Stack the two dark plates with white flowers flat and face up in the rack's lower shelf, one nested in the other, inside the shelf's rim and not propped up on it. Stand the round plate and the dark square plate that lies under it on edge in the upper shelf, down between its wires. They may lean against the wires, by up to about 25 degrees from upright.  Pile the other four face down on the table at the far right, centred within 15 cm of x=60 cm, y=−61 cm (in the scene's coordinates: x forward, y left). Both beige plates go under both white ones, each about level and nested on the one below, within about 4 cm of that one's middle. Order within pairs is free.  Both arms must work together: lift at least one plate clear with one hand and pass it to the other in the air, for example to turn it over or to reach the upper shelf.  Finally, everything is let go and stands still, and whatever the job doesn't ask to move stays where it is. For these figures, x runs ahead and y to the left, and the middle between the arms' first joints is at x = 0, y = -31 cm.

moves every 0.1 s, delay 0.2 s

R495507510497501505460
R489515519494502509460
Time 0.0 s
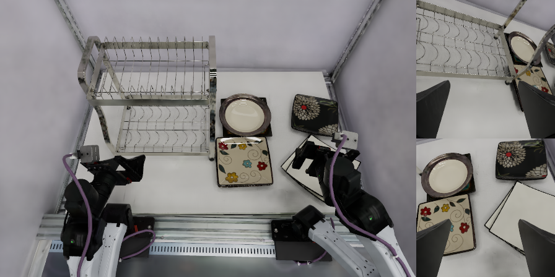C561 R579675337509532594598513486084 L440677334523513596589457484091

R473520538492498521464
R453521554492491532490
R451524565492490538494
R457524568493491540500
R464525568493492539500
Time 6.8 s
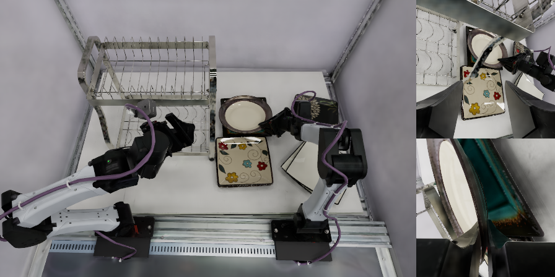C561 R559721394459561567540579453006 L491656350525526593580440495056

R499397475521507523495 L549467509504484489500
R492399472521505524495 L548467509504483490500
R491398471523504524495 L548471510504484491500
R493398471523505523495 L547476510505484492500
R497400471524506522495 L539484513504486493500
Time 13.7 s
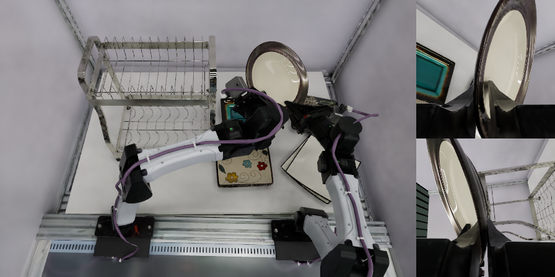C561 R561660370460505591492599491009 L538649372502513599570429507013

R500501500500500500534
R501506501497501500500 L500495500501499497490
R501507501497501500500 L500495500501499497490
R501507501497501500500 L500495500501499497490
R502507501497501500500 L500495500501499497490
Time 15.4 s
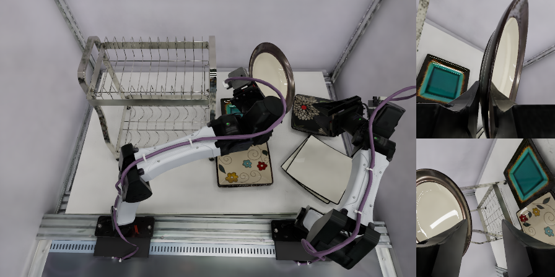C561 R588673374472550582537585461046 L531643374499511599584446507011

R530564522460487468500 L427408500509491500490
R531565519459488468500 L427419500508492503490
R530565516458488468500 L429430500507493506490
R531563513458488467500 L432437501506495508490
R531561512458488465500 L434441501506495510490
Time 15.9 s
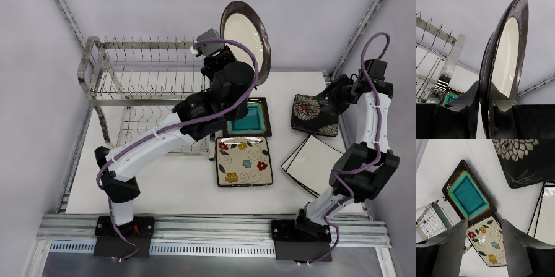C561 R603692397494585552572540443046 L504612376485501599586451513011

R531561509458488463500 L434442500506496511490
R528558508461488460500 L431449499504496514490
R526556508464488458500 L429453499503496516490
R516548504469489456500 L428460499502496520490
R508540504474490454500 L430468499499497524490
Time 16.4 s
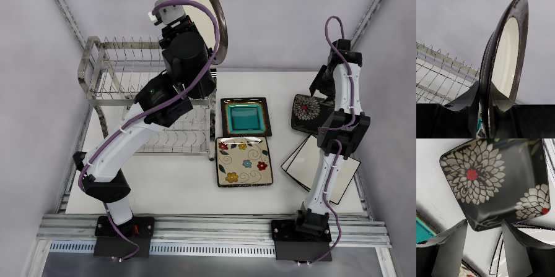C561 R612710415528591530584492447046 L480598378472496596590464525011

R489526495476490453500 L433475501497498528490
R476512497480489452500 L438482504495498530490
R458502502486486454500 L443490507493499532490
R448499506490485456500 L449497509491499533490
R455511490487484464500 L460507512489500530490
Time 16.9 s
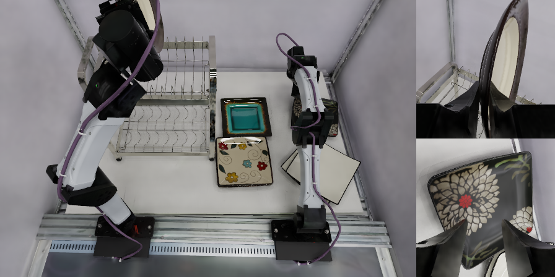C561 R600719424569568526572440465046 L443589377454491588589494546011

R466521474483484470500 L470513513488501527490
R489519469483490479500 L488522515488505519490
R503494484493496487500 L502528516489508512490
R510474499502500492500 L511530516491510507490
R511472496501501493500 L513532515492510504490
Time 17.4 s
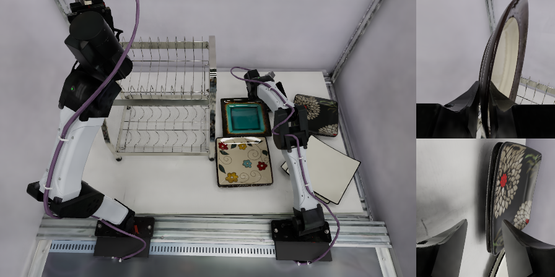C561 R586732419578555531560421489046 L428596378446494584581523554011

R510477492498501493500 L512521513495509501490
R510481489496501493500 L509510509499508499490
R508486488495501494500 L508500507502507498490
R507492489494501496500 L508497506504507498490
R505499489494500497500 L507496506504506498490
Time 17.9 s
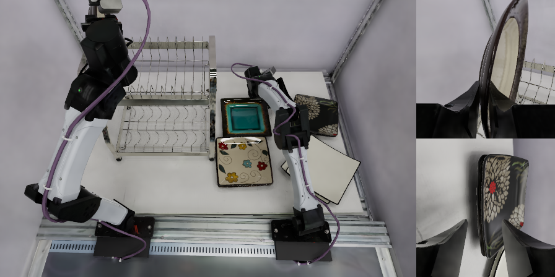C561 R587724421581549533556419483046 L429605380449500586582532548011

R503504492494500499500 L507496506503506498490
R500505495496500500500 L506495505504505498490
R499503499 L505495504504504498490
R498502502 L503495502503503498490
R498502503 L501496501503501499490
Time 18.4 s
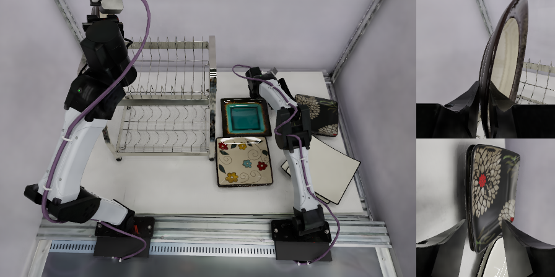C561 R589724417582549530554417489046 L431605382454500589584531544011

R498502504 L500497500
R498504503 L499497499
R498505502 L498498499
R499506501
R499507500
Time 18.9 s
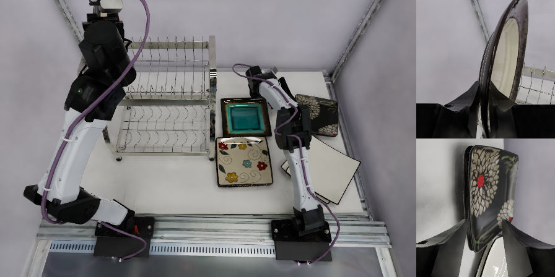C561 R589723418582549530554417487046 L431604382455498589585528544011

R499507500
R499507500
R499507500
R499507500
R499507500
R499506500
R499504500
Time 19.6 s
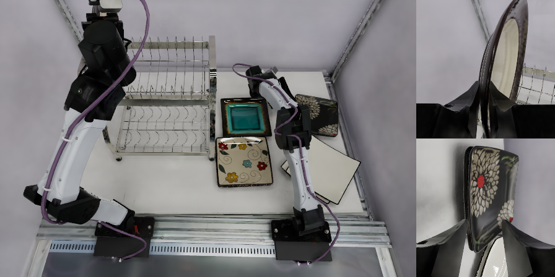C561 R588723418582549530554417488046 L431604382454498589585529544011

hold
hold
hold
hold
hold
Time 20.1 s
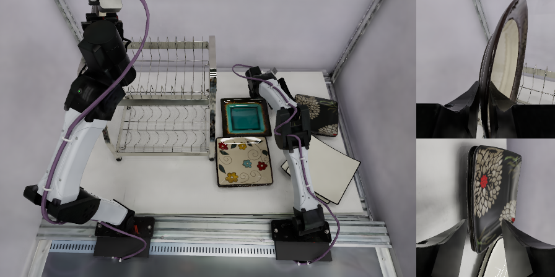C561 R588724418581550530555417488046 L431604382454498589585529545011

hold
hold
hold
hold
hold
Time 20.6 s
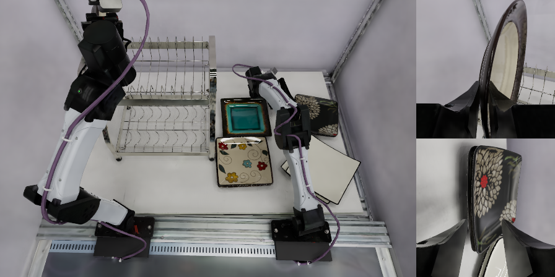C561 R588724418581550530555417488046 L431604382454498589585529545011

hold
hold
hold
hold
R503509500 L500504506498504498491
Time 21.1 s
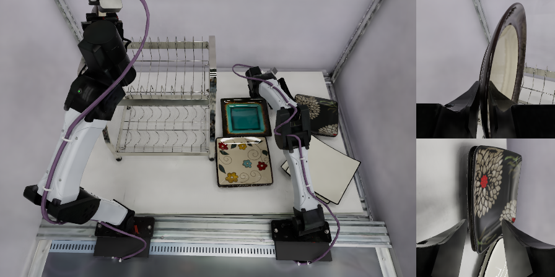C561 R588724418581550530555417487046 L431604382454498589585529544011

R506519500501500499500 L499508512497508496491
R508527502502500499500 L498515515496510495491
R510528506504500499500 L500517516496511495491
R511515508505499500500 L506523513497509495491
R511507507503499499500 L508530510497507496491
R514502505 L508535506497504497491
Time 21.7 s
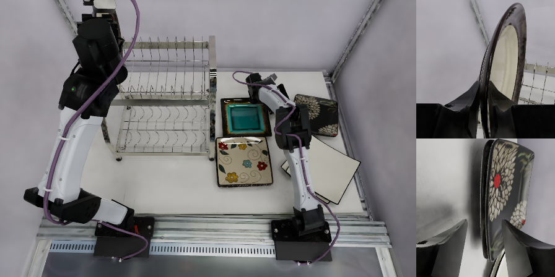C561 R590734418582549530555418486046 L428609386460504591588529537011

R516496506502498499500 L505531504499502497491
R522495502501498497500 L502513503504500496491
R527496497500499496500 L501502502505499496491
R528496496499499496500 L501501504502499498491
R525496497499499497500 L501500504
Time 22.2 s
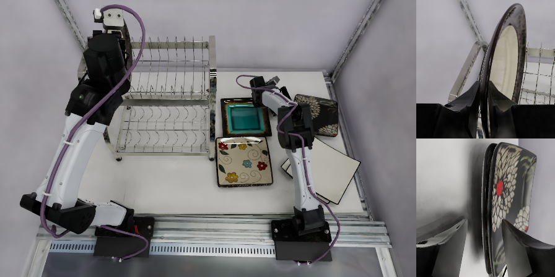C561 R596736417583546531552416486045 L430621386464509593590529532011

R521497496498499498500 L501500504
R518498494497499499500 L501500504
R513498495 L501500504
R508498497 L501500504
R508499497497500501500 L501500504
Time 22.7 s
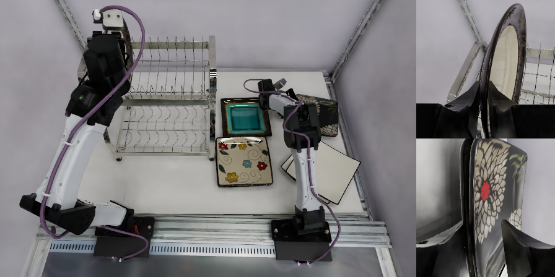C561 R603736416586541531547413486045 L430621386464509593590529532011

R507499497497500502500 L501500503
R507499497497500502500 L501500503
R507499497497500502500 L501500502
R507499497 L501501502
R507499497 L501501501
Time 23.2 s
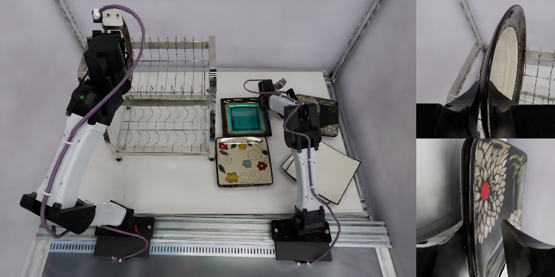C561 R603736416585542531547413487045 L430620387463508593590527533011

R505498497 L502502501
R503498497 L502502501
R500498497 L502502501
R499498498 L501502501
R499498498 L501502501
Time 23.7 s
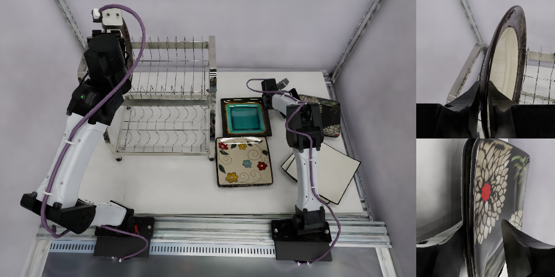C561 R605736415584544530550414488045 L430620387463508592590527534011

R498498499 L501502501
R498498499 L501502501
R499498499
R499498500
R499498500
R498498501
R499498501
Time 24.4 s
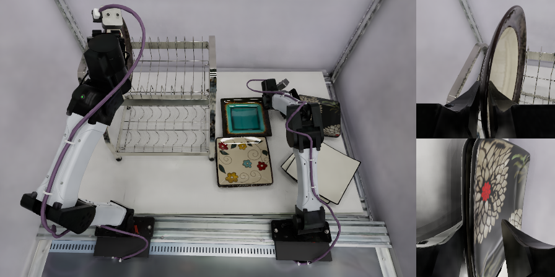C561 R605736415584545530549414489045 L430620387463508592590527534011

R499498501
R499498501501500499460 L501501500500501500533
R499498501501500499460 L501501500500501500533
R500496502502500498466 L500502500499501501529
R499496505504501499483 L498507497496500502500
R499496505504501499483 L500508498496501502500
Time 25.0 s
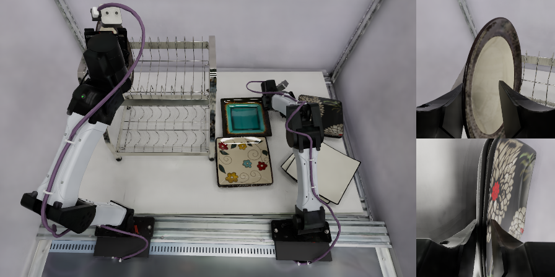C561 R605737414584545529549413492017 L430618388463505593590525535042

R499496505504500499483 L501507498496501502500
R500496505504501499490 L501507498496501502500
R500496505504501499490 L500507498496501502500
R500496505504501500490 L500507498496501502500
R500496505504501500490 L502503486495498503500
R500496505504501500490 L504498474494496503500
R500494512502500499490 L511487465496496503500
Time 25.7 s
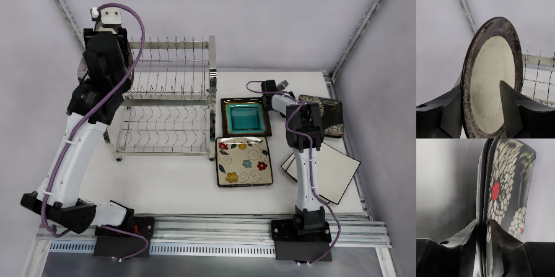C561 R605737414585545529549413491017 L430620386462508592590528534043

R500492519499500499490 L515477461499498502500
R500482518 L518473465501505503500
R500476509495499501485 L519475470502511506500
R499469500493498500486 L522486472502522513500
R500458499492497499486 L526493472503531519500
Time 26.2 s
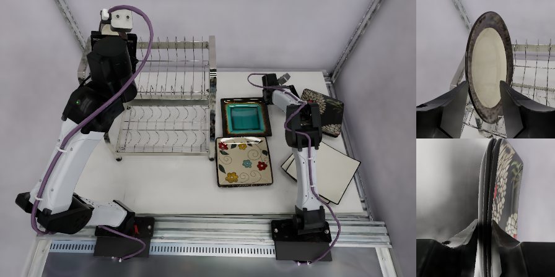C561 R605732421585543530549414484015 L440613376472509595592531524043

R497446501494494497490 L530506470504537523500
R495434501495491494490 L535511470506540523500
R485422489494485491490 L542518472507542524500
R473407479495479490490 L546522473507542525500
R462398464496474489490 L548525472509543525500
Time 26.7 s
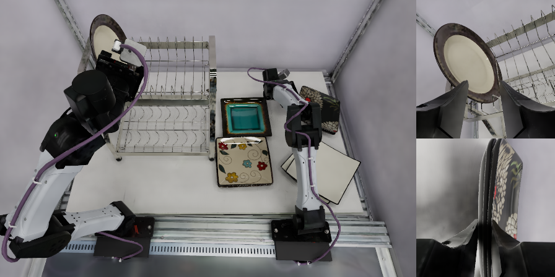C561 R602729421579551534557418492015 L450619361519507598581555481043

R456393458500473488490 L549527470510543524500
R457402453502473489490 L548529467511543523500
R460416449502474489490 L547528465512544523500
R464431444501474489490 L545529462513544522500
R466441442501474490490 L544534462513544523500
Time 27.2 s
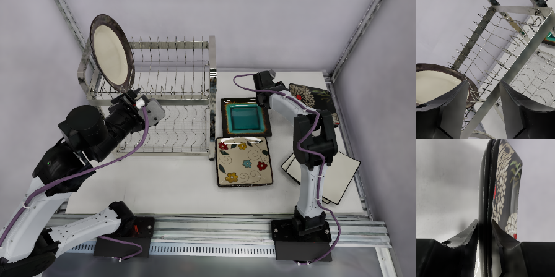C561 R582705402564551557555417512015 L465632347564512576543576451043

R466446441502473490490 L542541459512544523500
R465446442504473491490 L538542457513544522500
R466448442506472492490 L533542454514544521500
R468451441506471492490 L529542453514545519500
R472457441506471492490 L526540455514544517500
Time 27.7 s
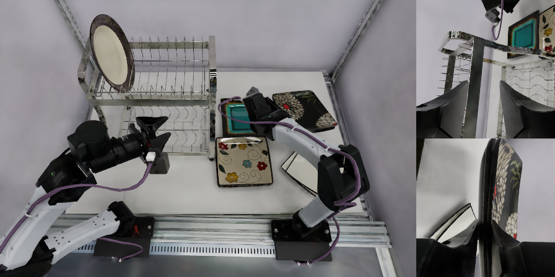C561 R564693378540549577548417528015 L478647332589527537494587451043

R475462443506472492490 L524539458514543516500
R477466446506472492490 L522534471511534513500
R477470449507473493490 L521530485507526512500
R479471452507473494490 L516523495504516508500
R480472454508474494490 L510516499503510505500
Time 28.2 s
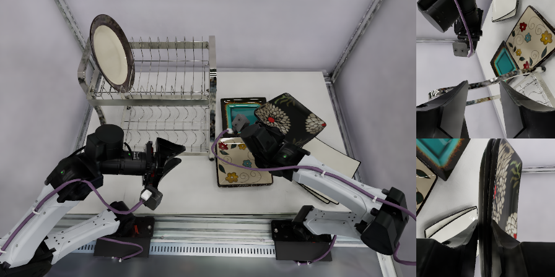C561 R551684357508546589540417539015 L485657320592539503464588470043

R481473457509475496490 L505507499503505502500
R481474459510475497490 L502503499502503500500
R480474461511476499490 L502503500
R480473463511477501490 L502503500
R476472464511478502490 L502503500
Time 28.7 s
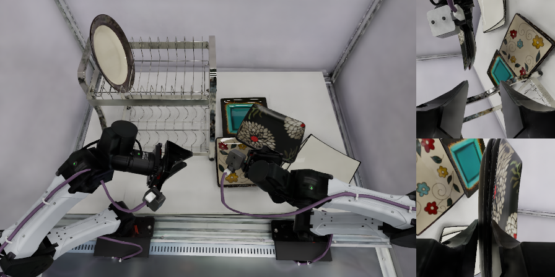C561 R538678336468544584524418552015 L487660320590543497458587474043

R473471465511478504490 L501503501
R470470466511479505490 L501502501
R467468467510479507490
R471467473509483508490
R473468478509486508490 L501498501
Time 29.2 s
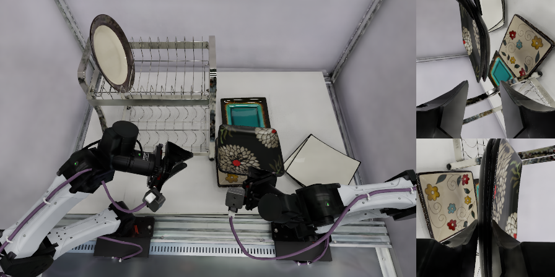C561 R526677317438543566505418558015 L487661320590543496457587474043

R480470488509491506490 L501498501
R486471496508495506490 L501498501
R490472502508498506490
R492472503507499506490
R492472503507499506490
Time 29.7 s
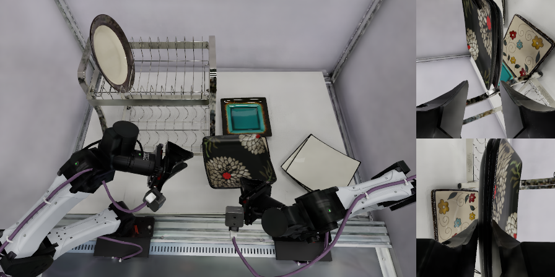C561 R521676311430541559500418557015 L487661320590543496458587475043

R492472503507499506490
R492473503507499506490
R494477503506500506490
R496483503505501504490
R498489503504501502490
